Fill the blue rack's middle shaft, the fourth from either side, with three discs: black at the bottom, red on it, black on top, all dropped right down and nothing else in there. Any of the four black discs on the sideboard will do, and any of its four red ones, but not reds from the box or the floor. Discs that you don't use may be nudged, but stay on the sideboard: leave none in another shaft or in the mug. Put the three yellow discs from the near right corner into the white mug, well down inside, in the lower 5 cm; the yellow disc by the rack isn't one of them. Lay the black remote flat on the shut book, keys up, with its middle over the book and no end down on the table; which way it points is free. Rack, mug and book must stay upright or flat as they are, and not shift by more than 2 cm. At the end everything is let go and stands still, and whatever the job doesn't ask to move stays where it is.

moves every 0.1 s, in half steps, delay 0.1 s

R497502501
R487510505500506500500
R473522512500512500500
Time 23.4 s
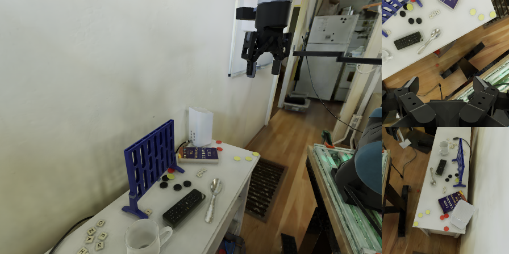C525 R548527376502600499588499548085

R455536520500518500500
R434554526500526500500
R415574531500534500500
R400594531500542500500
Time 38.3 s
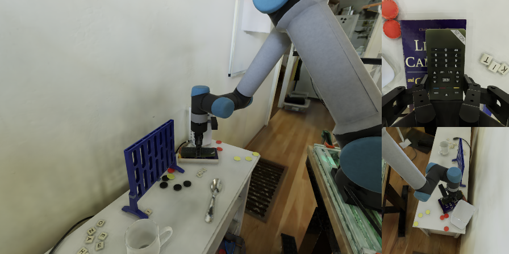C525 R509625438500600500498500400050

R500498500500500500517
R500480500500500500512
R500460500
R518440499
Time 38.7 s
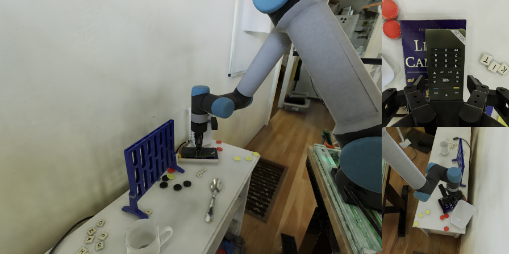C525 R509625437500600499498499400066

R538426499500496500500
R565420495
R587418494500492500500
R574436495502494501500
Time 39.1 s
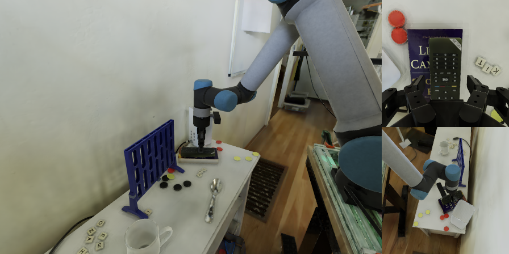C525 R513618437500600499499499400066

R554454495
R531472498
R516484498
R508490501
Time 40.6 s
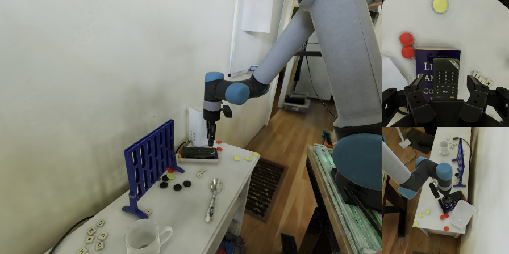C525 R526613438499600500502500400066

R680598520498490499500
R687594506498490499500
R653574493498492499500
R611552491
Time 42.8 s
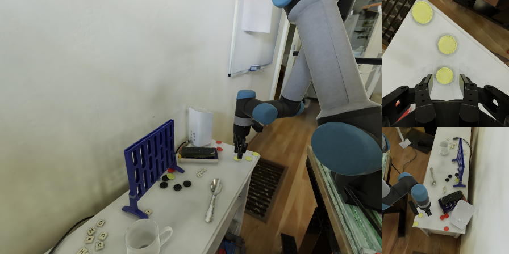C525 R558630440500600499508499400043

R500508504
R500508504
R500508504
R500506504
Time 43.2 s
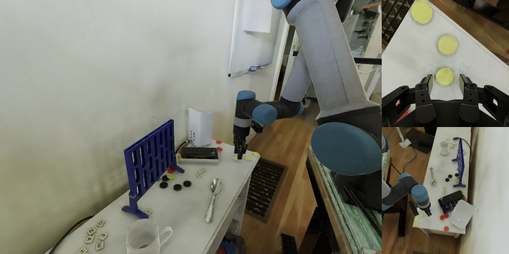C525 R558631440500600499508499400043

R501508503
R501508503
R501508503
R501506503
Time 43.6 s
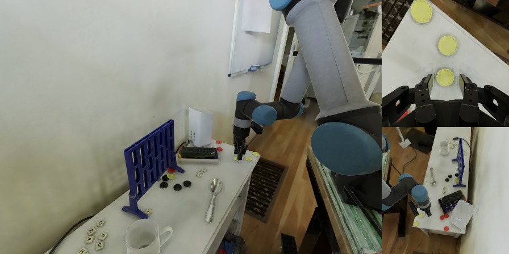C525 R558632440500600499508499400043

R501506503
R501506503
R498506504
R498508504
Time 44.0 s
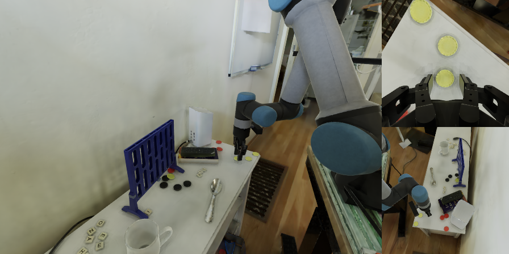C525 R558632440500600499508499400043

R498508504
R499508502
R499506502
R499504502
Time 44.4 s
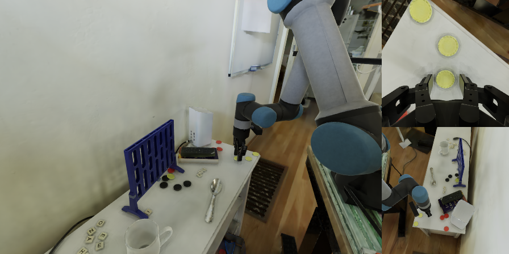C525 R558633440500600499508499400043

hold
hold
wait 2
R499498502500500500460
R500498500500500500460
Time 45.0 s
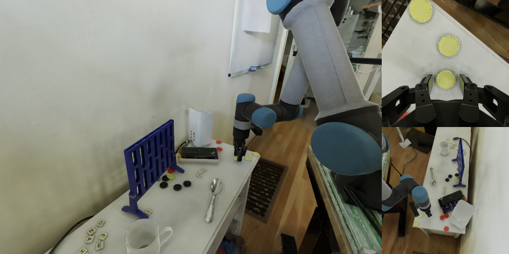C525 R558634441500600500508500400043

R500498500500500500460
R500498500500500500460
R499482497500500500472
R498468495500500500471
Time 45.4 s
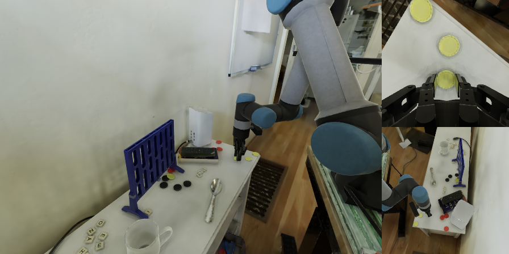C525 R558634441500600500508500400029

R474446463500500500471
R452428434
R433414406
R420406387
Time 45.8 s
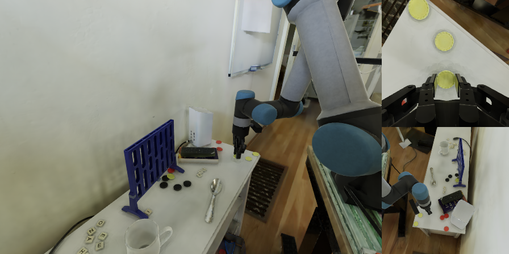C525 R555628438500600499508500400029

R413402378
R410400375
R432424404
R431422401
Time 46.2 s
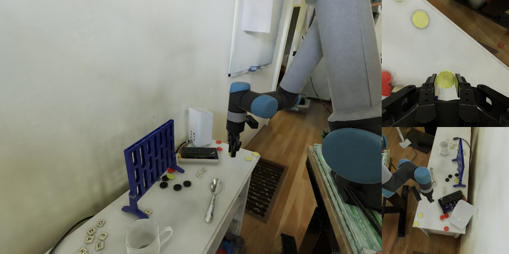C525 R544616422500600500508500400029

R430422398
R423414389
R416406381
R433426406
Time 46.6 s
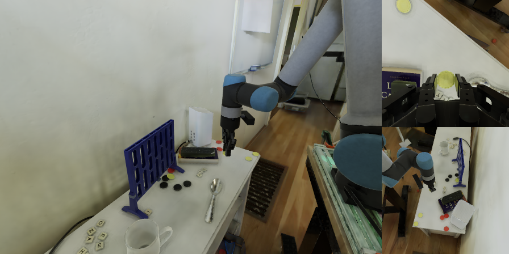C525 R535607410500600499508499400029

R454446435
R473468462
R486482481
R493490491
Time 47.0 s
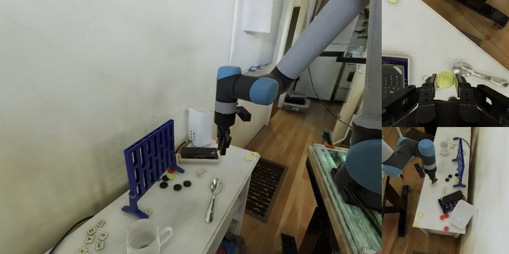C525 R530601403500600499508499400029

R497492497
R499494497
hold
hold
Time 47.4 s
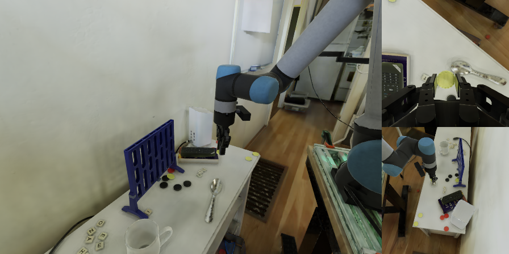C525 R529600402500600500508500400029

hold
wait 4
R489502495
R457504477
R409504448
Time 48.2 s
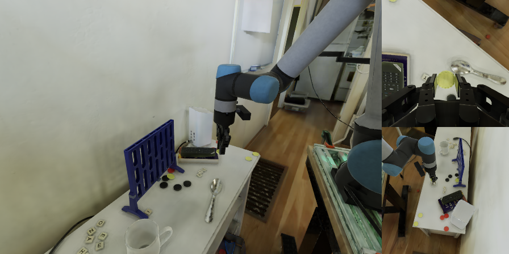C525 R529600402500600500508500400029

R353508407
R305512356
R335510371
R317516326
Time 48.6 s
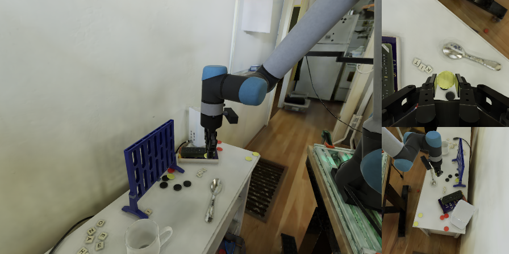C525 R511601391500600500508500400029

R309520279
R349518314
R344524270
R390520325
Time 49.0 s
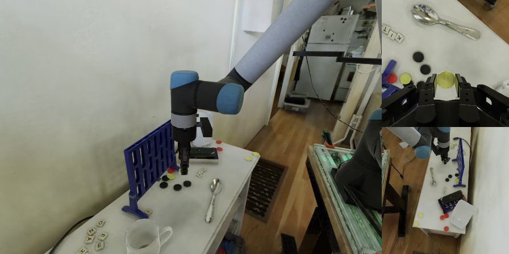C525 R493602371500600500508500400029

R390524288
R401526269
R425522309
R437522312
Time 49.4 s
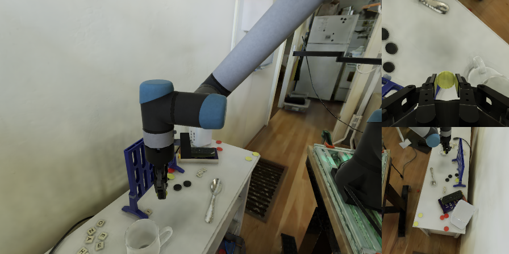C525 R479604347500600500508500400029

R457520351
R471516394
R483512432
R492508462
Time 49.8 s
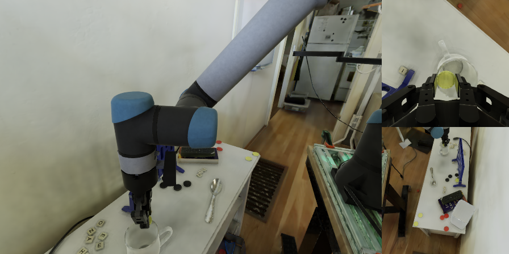C525 R473606328500600500508500400029

R497506481
R500506489
R500504496
hold
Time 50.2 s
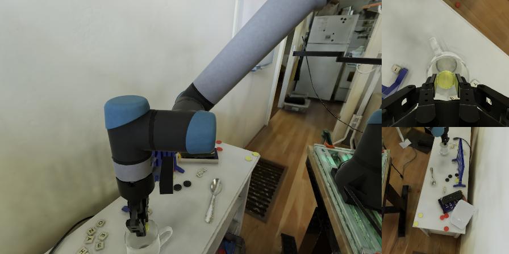C525 R472607325500600500508500400029

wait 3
R499502502
hold
R500504500
R498506499
R498506499
R499506497
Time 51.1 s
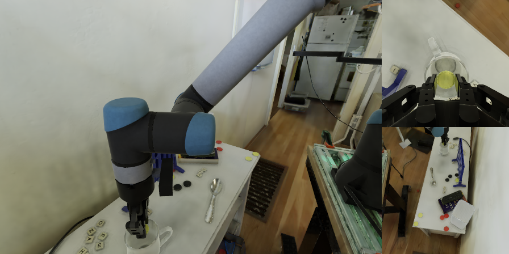C525 R472608324500600500508500400029

R499506497
R499506497
R499508497
R498508499
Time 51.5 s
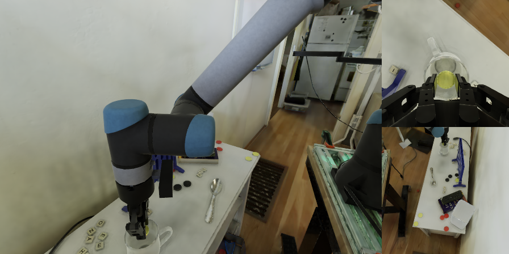C525 R472608324500600500508500400029

R498506499
R498506499
R498506499
R498506499
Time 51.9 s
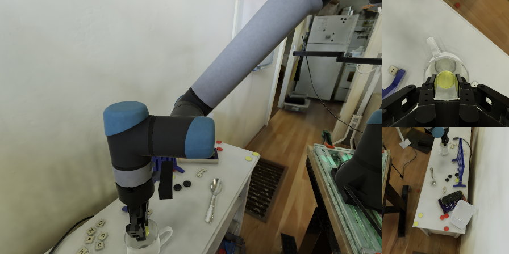C525 R472609324500600500508500400029

R498506499
R498506499
R498506499
R498506499
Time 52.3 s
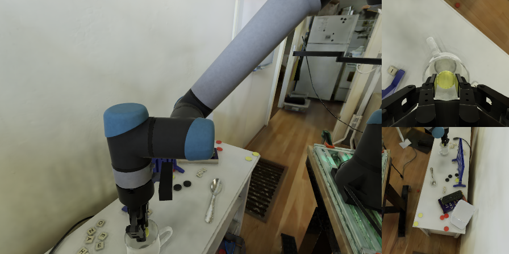C525 R472610324500600500508500400029

R498506499
R500504500
R501504498
R501502498
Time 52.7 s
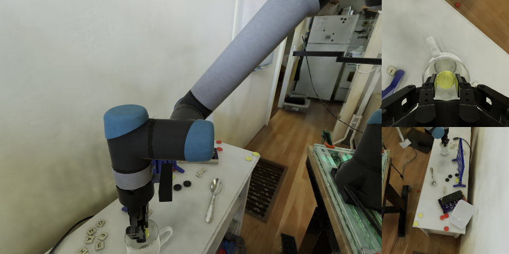C525 R472611324500600500508500400029

hold
R501500498500500500514
R501500498500500500508
R501500498500500500508
R500500500500500500508
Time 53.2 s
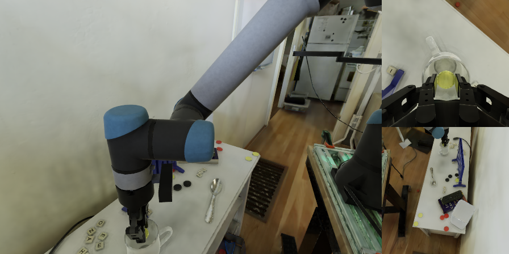C525 R472611324500600500508500400035

R502482501
R502464501
R524442519
R546424535
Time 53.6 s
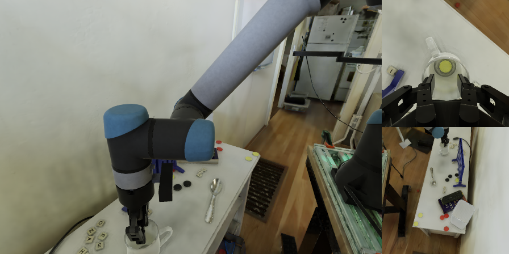C525 R472610324500600500508500400037

R570414554
R588410568
R599408575
R605408580
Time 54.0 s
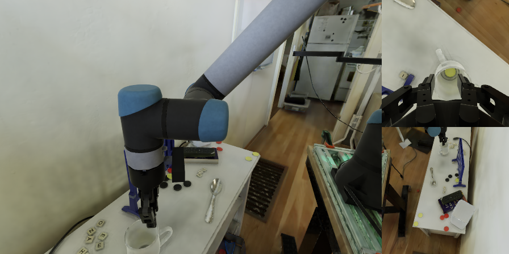C525 R481600330500600500508500400037

R607408580
R609408581
R584430562
R557450544
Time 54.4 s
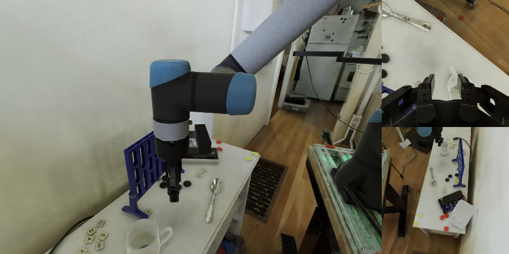C525 R493589340500600500508500400037

R533470525
R516482513
R508488508
R502492505
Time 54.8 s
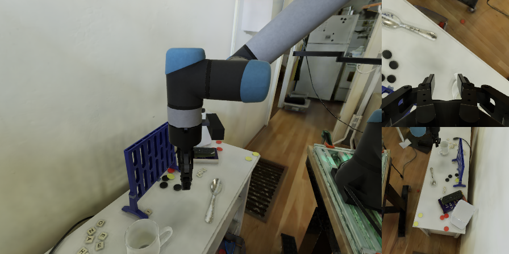C525 R497586342500600500508500400037

R500494504
R499496502
hold
hold
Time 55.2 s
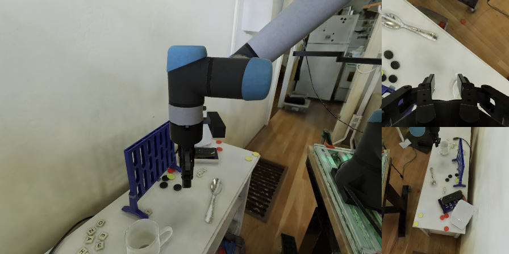C525 R498586343500600500508500400037

hold
R498504510
R501516539
R503532584
R513554638
R529576691
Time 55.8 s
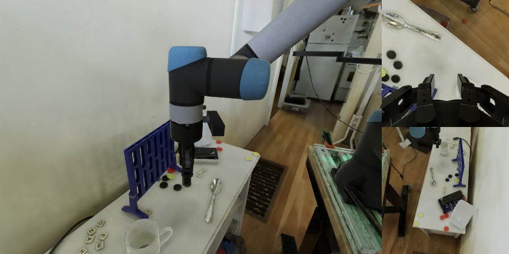C525 R498587349500600500508500400037

R553596738
R549580697
R574590719
R606598736
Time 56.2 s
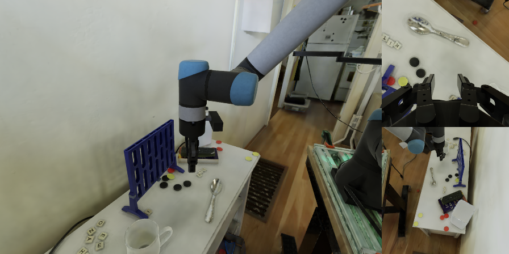C525 R502596372500600500508500400037

R591580689
R625590708
R656598715
R632580669
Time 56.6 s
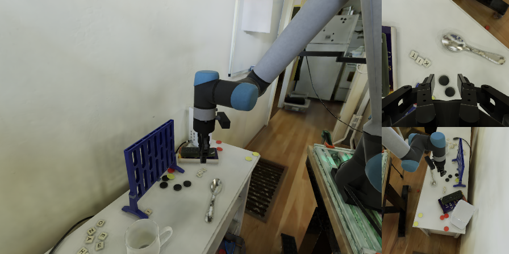C525 R515607400500600500508500400037

R665586675
R689588668
R656570629
R676572623
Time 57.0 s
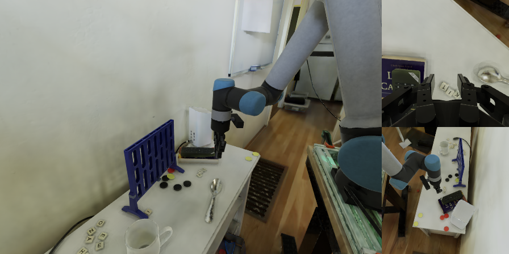C525 R535617422500600500508500400037

R684570609
R693570598
R689564583
R665554562
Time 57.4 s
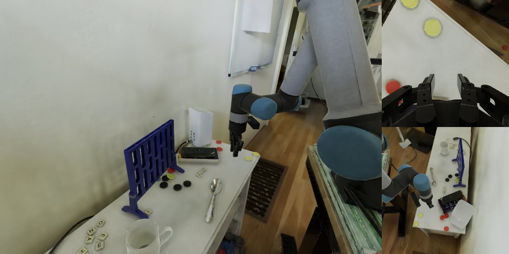C525 R554623434500600500508500400037

R626542541
R582528522
R548518510
R524512504
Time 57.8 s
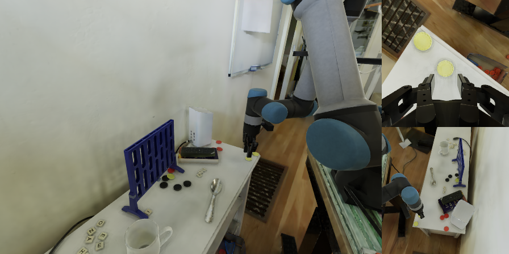C525 R571628441500600500508500400037

R511508500
R505506498
R503506499
R501504498
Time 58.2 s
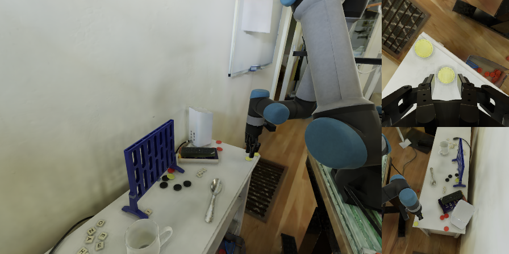C525 R572629441500600500508500400037

hold
hold
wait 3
R498500499500500500506
R498502499500500500506
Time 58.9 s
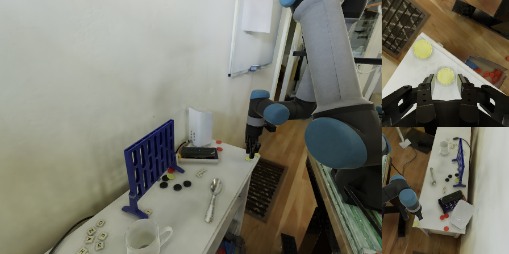C525 R572630441500600499508499400037

R498504499500500500506
R499506502500500500506
R499508502
R499508502
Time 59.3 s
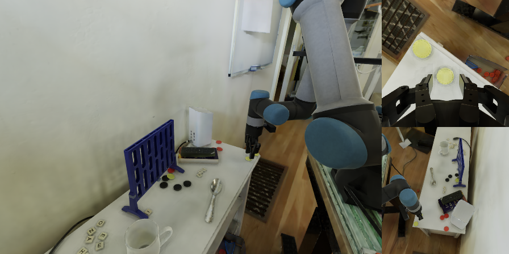C525 R572630440500600499508499400043

R499508502
R499508502
R499508502
R499508502
